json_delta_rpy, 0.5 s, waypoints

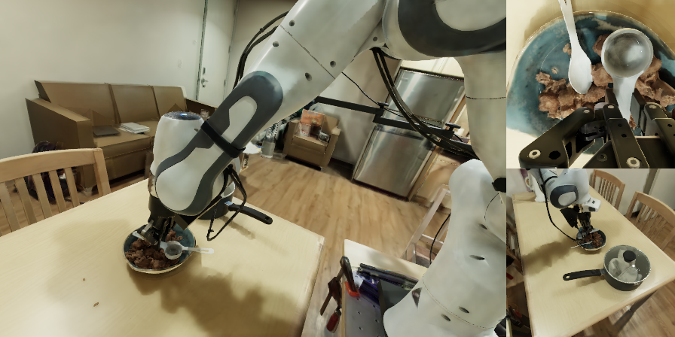R 619 54 64, 12 0 -99, 2 100 0, 19. Camera 314 417 511, 25 -88 -40, -92 -35 20

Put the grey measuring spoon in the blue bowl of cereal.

{"arm": {"position": {"x": 8.8, "y": -3.0, "z": -6.1}, "rotation": {"roll": -0.2, "pitch": -1.2, "yaw": -1.5}, "grip": 0.00}}
